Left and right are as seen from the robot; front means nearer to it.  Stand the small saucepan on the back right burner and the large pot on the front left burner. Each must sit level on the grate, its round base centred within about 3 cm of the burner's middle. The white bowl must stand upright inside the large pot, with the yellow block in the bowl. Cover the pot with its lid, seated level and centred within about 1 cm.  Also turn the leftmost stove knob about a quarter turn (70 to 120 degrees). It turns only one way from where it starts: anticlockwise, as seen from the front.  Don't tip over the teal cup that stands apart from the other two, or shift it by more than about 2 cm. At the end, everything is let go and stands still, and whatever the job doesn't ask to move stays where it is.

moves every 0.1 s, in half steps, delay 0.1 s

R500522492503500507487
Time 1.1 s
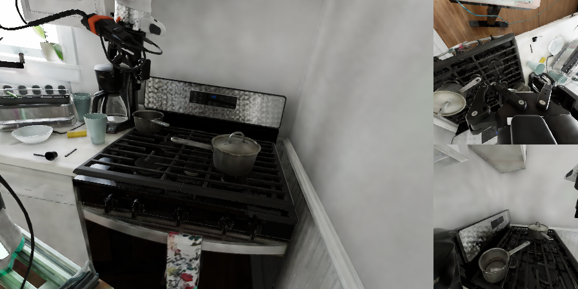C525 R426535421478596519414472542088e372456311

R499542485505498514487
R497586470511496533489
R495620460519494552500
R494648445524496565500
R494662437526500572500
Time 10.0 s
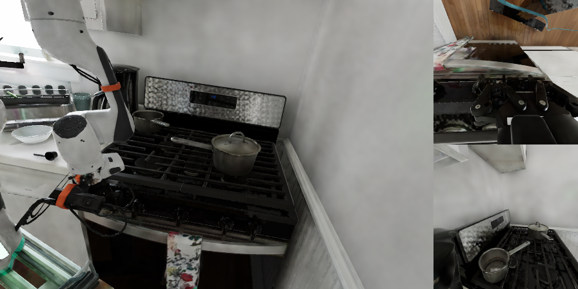C525 R416633388501596527401498511069e388465373

R508456500
R522456485502504500500
R533460473503508503500
R577464454506518508500
R611468438507526512500
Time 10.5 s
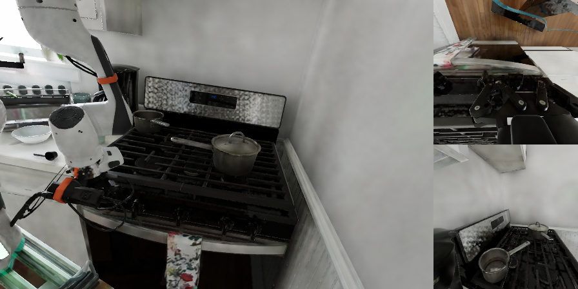C525 R419627385501596527401498513069e389461364

R644462438507530512478
R657456445508532510478
R661444470508534510481
R666434492508534508491
R670422520507534506500
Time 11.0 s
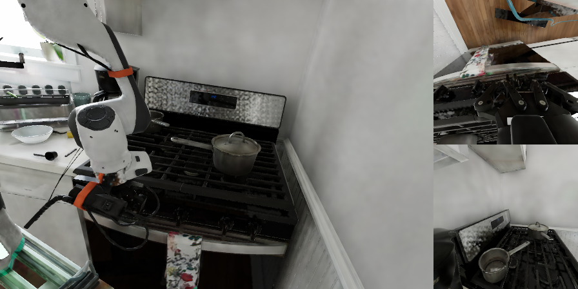C525 R447618374502596528405493530046e395458351

R671414534505534505500
R664408555501536504500
R657406566499538504500
R645408582497542503500
R635410591495544503500
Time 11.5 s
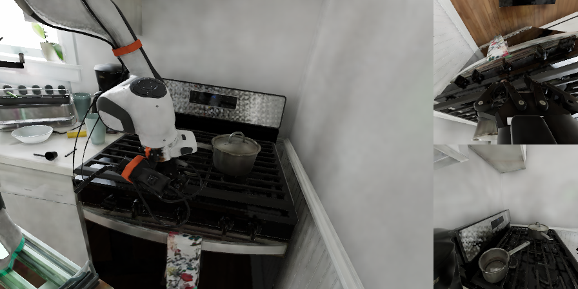C525 R477599385510595531413493549046e394456343

R624414603493546503500
R617416612491550502500
R610424618489554504500
R609430620485558503500
R611438623483562502500
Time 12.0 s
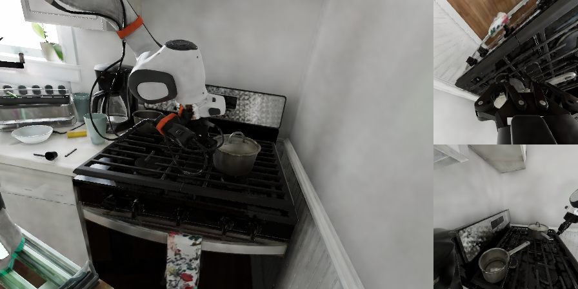C525 R496578408521593529432492573046e394457347

R612442625479566501500
R618446618479566501500e515562670
R624448610478564499500e519578679
R616464581478550499500
R604478557478536499500
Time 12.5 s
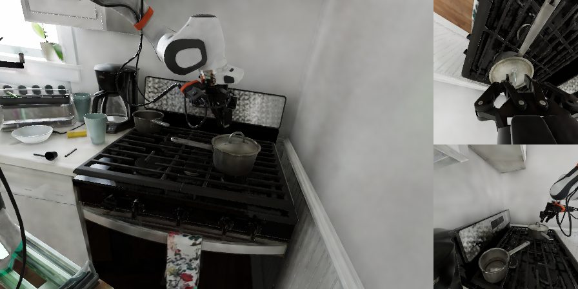C525 R512561431528594520462492592046e396462362

R573504530480522499500
R549520512481514502500
R529530499483510502500
R517532496485508505500
R512530495486508505500
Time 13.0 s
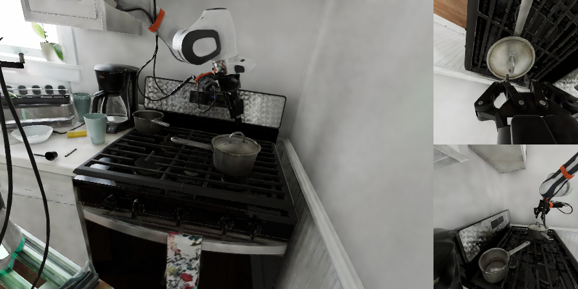C525 R520558435532594514469496595046e398467373

R509528496486506505500
R511526496489504504500
R509524498489502502500
R506520499494502501500
R502512499
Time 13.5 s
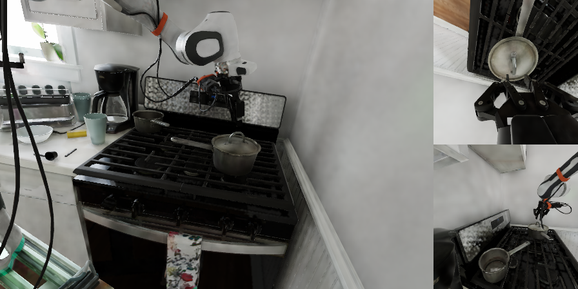C525 R521561435530595509472500596046e399470376

hold
R498496500
R496492499
R494494499
R492496498
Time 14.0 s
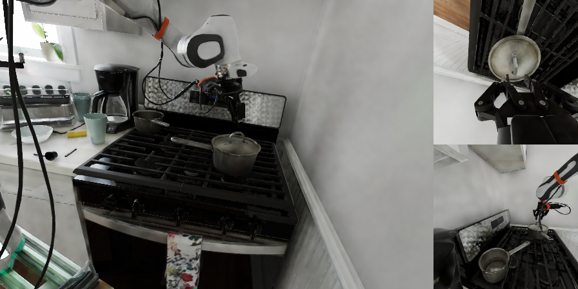C525 R522562435530595508472501596046e399471378

R492496498
R492496498
R492498498
R492500498
R492502498
R494504499
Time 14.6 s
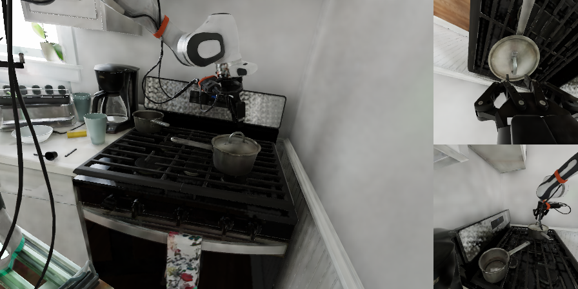C525 R522561435530595508472500596046e399470377

R494504499
R496504501
hold
hold
hold
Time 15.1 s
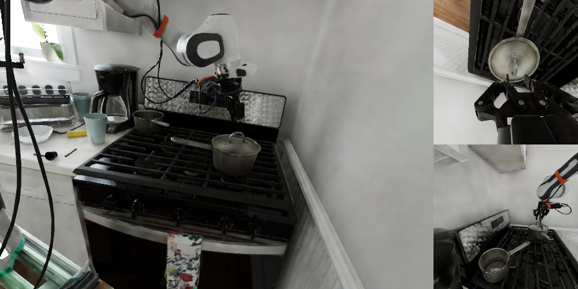C525 R521562434529595509472500596046e399470377

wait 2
R504498499
R508522502
R514544503
R521566507
R529580507
R533574508
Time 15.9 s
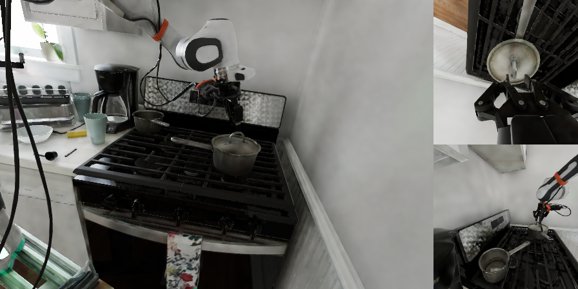C525 R520566435529595509472500596046e400471377

R535564506
R529544507
R527524508
R524512510
R522506509
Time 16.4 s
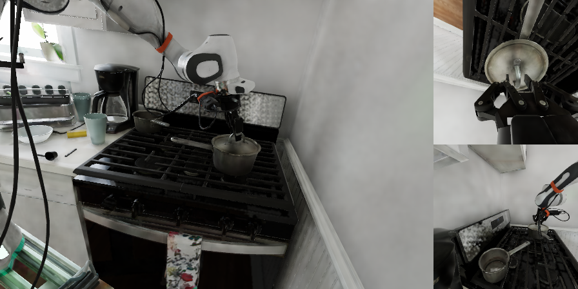C525 R522575435529595508472501596046e402474381

R522506509500500498460
R522506509500500498460
R519508509500500498460
R515508506499500498468
R509508504498500500477
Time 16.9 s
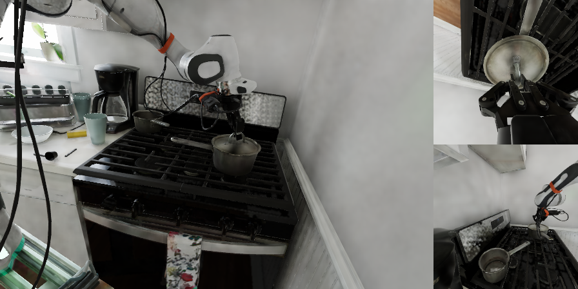C525 R524575436530595509472500596014e403476382

R503504503500500500487
R500482500500500500488
R499462498500500502488
R488452507500500502488
R479442518500498500490
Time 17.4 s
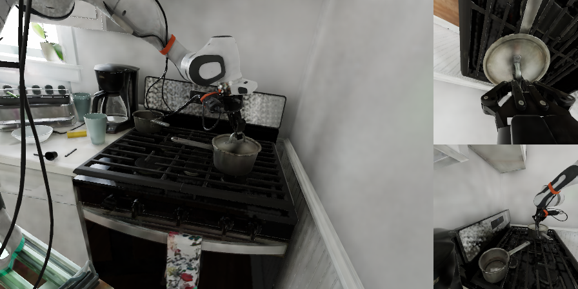C525 R525574436530595509472500596013e403476383

R448436554500488500490
R416430585500480500490
R385438614500466502490
R369444627500458502490
R366470631497450503490
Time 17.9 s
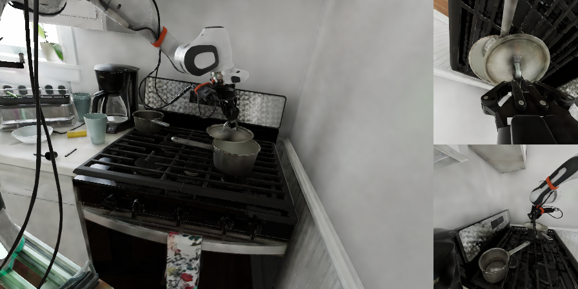C525 R513567454530595514458500591013e399475384

R369490629497446503490
R379526619498450501490
R389554611498454500490
R417590589499466498490
R440618572499476498490
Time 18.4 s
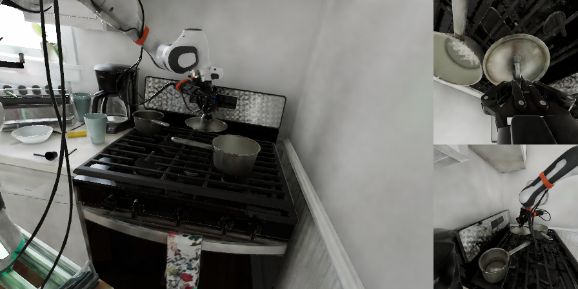C525 R489575479522595521432499573013e395477388

R471616543499488496490
R494602523501494496490
R508566510e520530519
R511534507
R508510508
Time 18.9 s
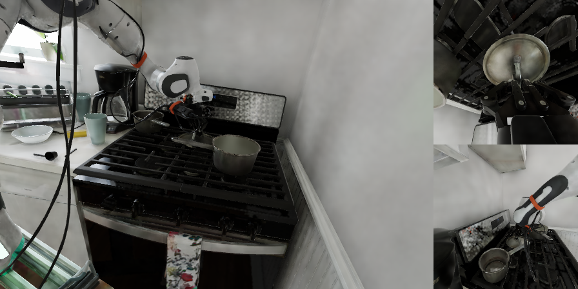C525 R485598484521595521429501570013e396486395

R503500507
R499500504
R497500503
R498500501
R496500501
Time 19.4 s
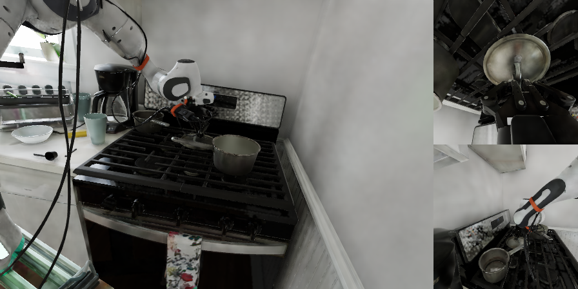C525 R486598484521595522428500570013e397487395

hold
R496500499
R497500497
R497500497
R497500497
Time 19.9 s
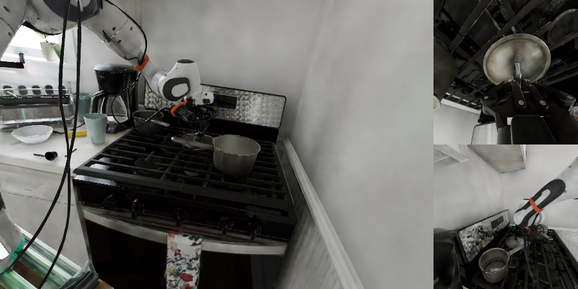C525 R486598485522595523428500569013e397487395

R497500495
R497500495
R497500495
R497500495
R497500495498500500528
R497498495498500500528
R497498495498500500528
R498494500500500500518
R497470497500500500509
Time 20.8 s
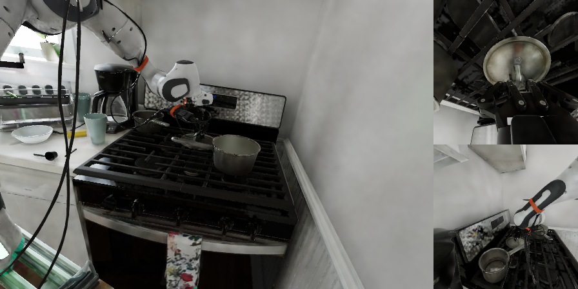C525 R485599484522595522428500569041e397486395

R494448492
R499430479
R500420465499504506500
R519410428495508511500
R538402400494512515500
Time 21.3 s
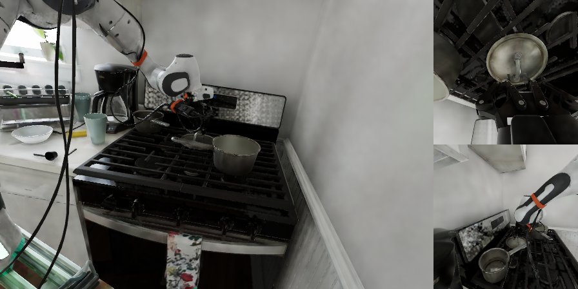C525 R487590482522595522427501569041e397482391

R560402370494516517504
R570408352496516518500
R577426341500516516500
R578442337500516516500
R579464338502518519500
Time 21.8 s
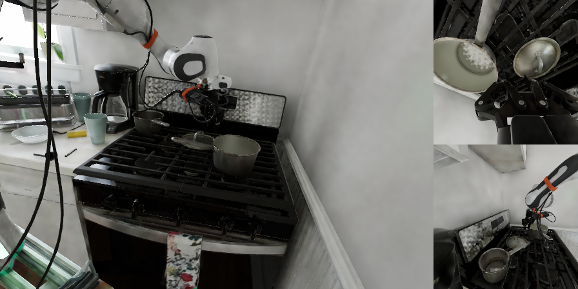C525 R502576460519597518435498576045e400474382

R580478344503518521500
R584490351506520526500
R589498359509522531500
R594500372510524535500
R603502387511524540500
